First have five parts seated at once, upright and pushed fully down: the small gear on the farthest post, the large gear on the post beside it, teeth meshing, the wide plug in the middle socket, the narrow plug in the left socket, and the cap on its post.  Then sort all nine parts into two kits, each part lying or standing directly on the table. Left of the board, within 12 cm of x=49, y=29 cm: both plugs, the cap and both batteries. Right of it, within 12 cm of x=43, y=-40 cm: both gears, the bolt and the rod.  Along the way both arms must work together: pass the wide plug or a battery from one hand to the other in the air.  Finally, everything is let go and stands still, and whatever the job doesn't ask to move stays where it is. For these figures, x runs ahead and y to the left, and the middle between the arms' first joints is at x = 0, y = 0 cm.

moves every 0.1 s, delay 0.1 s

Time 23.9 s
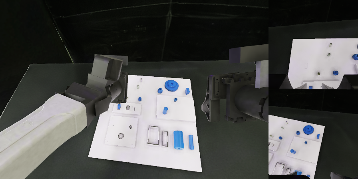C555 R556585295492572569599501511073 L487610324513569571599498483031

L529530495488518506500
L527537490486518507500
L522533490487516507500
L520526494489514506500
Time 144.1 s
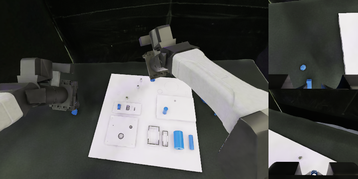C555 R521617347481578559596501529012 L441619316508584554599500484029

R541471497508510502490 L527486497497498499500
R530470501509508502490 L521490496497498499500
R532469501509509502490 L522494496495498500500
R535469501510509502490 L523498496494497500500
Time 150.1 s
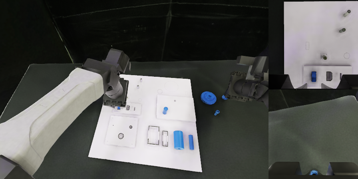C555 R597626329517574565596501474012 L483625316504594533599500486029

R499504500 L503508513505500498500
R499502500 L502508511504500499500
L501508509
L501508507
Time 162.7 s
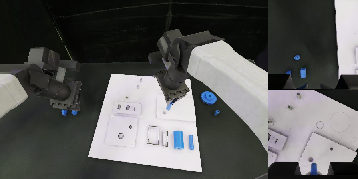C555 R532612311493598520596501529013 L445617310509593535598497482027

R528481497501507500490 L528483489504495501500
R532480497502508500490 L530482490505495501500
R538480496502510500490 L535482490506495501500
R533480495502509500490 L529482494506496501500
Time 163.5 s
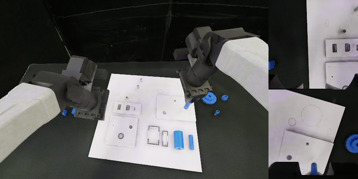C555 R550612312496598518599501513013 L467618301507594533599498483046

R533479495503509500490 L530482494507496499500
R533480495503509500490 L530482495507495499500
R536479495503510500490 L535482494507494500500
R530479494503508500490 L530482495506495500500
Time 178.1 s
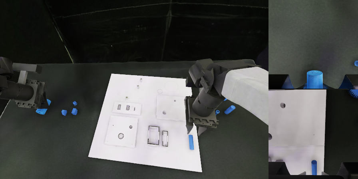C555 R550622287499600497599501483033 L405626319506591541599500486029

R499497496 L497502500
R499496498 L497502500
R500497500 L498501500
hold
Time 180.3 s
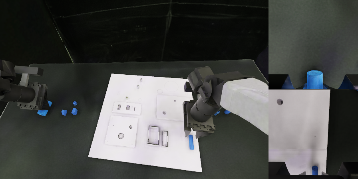C555 R549627286498600502599502484033 L404630319506591542599500486029

R502509498497499500500
R502506498
R502502499
hold
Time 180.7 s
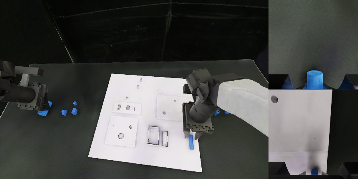C555 R550630285499600499599501485033 L404630319506591541599500486029

hold
hold
R500500500500500500466 L500500500500499500526
R500500500500500500466 L500500500500499500526
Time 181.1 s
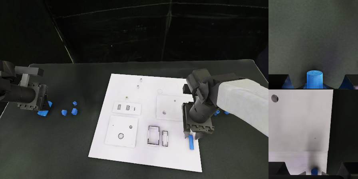C555 R550630285499600499599501486026 L404630319506591541599500486030

R500500500500500500481 L500500500500500500525
R500500500500500500488 L500500500500500500505
R500500500500500500488
R500500500500500500488
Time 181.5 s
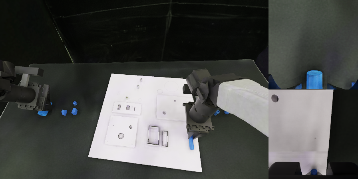C555 R550630285499600499599501486012 L404630319506591542599500486054

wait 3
R500493500 L500491500
R500487500 L500483500
R499479500500501500490 L500474499
R497471500 L500466499
R493467500501503500490 L501460498
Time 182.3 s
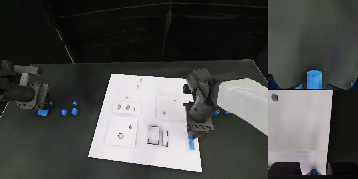C555 R550629285499600498599501486012 L404628320506591542599500486053

R489467498501505500490 L503456495
R483470495500507500490 L511456489500501499500
R477472494501509500490 L518456484501502498500
R472475494501510500490 L530463477503504497500
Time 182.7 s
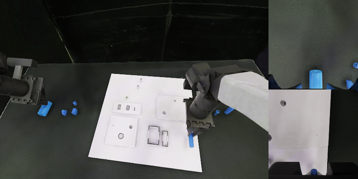C555 R547624286499600498598501482012 L403621321505590543599501486053

R471478494502512500490 L542468474506506496500
R474480496502512501490 L544475477507507496500
R475481496502512501490 L542478486511507496500
R475481497503512501490 L540479492514506496500
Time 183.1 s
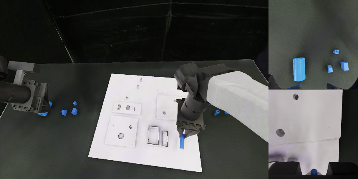C555 R540623285499600497597500475012 L415617311512590541598497480053

R472482498503512501490 L541479490515506496500
R478482498503510501490 L530477498514504498500
R478483499503510501490 L530476500515504498500
R478484498502511501490 L532478499515504497500
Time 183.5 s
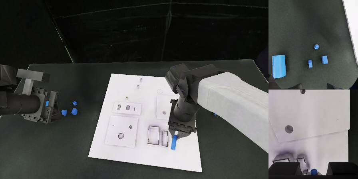C555 R533622284499600498594500467012 L426617305518587546596495473053

R474484498502512501490 L539481490515505496500
R478484498502509501490 L531480495512504497500
R479486498501509501490 L532479496513504496483
R479487497501510500490 L533479497514504496483
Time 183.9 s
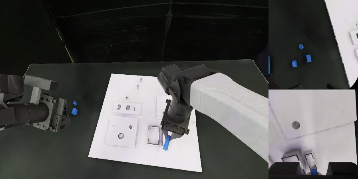C555 R527621283499600499591501459012 L436616300523583551594494467049

R476488496501511500490 L540482488514505496492
R480489496500509500490 L532481493512504496508
R482490497500508500490 L531480495513504496500
R484491498500509500490 L532481495513504495500
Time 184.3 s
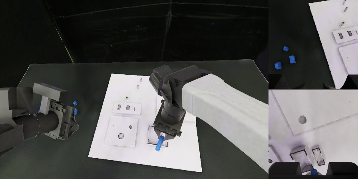C555 R522620283498600500588501453012 L447616295529578556592494461037

R482492497499509500490 L538483488513505495500
R485493496499507500490 L531483493511504496500
R485493497499506500490 L531482494512503496500
R486493497499506500490 L532483494512503495500
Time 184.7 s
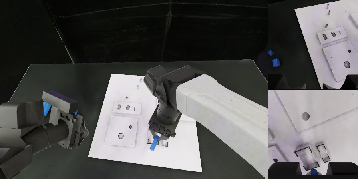C555 R518619282498600500585502448011 L457616290535573559589494454036

R484493497499507500490 L538485487513504495500
R487493497499505500490 L528484492511502496500
R488493496499505500490 L526483494511501496500
R489492497499505500490 L527483495512500496500
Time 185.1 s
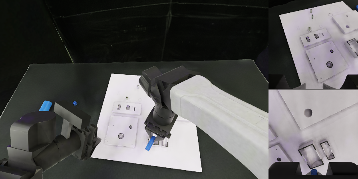C555 R515619282498600500583502444011 L469615284544567560584493447036

R487492497499505500490 L534485489513502496500
R489492497499504500490 L526486492510501497500
R489493496499504500490 L525485495511500496500
R489493496499504500490 L527484495512499495500
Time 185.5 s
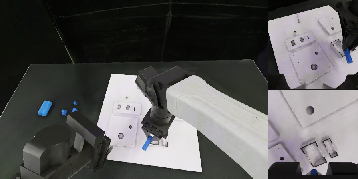C555 R512619282498600500581502442011 L479615279550562561580495440036

R489493496499504500490 L529485492512500495500
R489493496499504500490 L528484492511500495500
R490493496499504500490 L522482498511498495500
R491493497499504500490 L517483500510497495500
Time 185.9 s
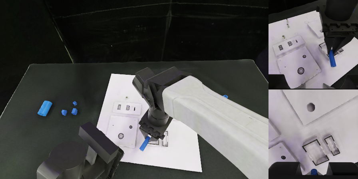C555 R510619282498600500580502440011 L489616274555556562577497436036

R491493497500504500490 L514484500509497495500
R491493497499503500490 L511485500508497496500
R491493497 L509485501507498496500
R492493497 L506485502506497496500
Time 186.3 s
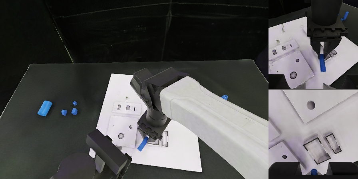C555 R509619282498600500578502438011 L494615272557552564575498434036

R493493497500503500490 L505486502505497497500
R493492496 L506487501505498497500
R493492496 L506488500505498497500
R493492497 L505489500504498497500
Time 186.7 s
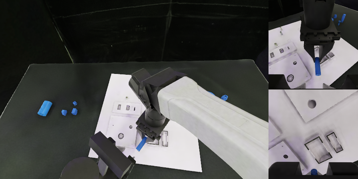C555 R508619282498600500578502437011 L496614271558550565575499433036

R493492497499503500490 L505490500504498497500
R493492498 L503490501504497497500
R494493497 L501491502503497498500
R495494496 L499491502503497498500
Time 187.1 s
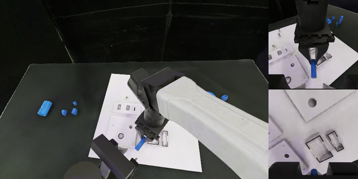C555 R507619282498600500577502436011 L498614270559548565574500433036

R496494496 L499491503502497498500
R496494496 L499491502502497498500
R496494496 L499491502502497498500
R496494497 L499492502502498498500
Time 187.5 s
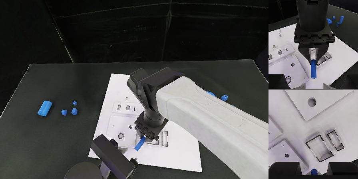C555 R507619282498600500576501435011 L498613271558548566575500434036

R497496498 L500493501
R499498499 L500495501
L500498500
hold
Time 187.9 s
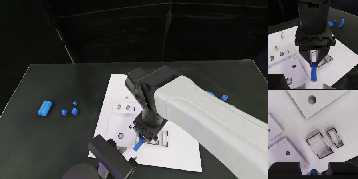C555 R506617281499600500576501435011 L498612271558546567576500435036

hold
hold
L505503505
L508506509
L510508512
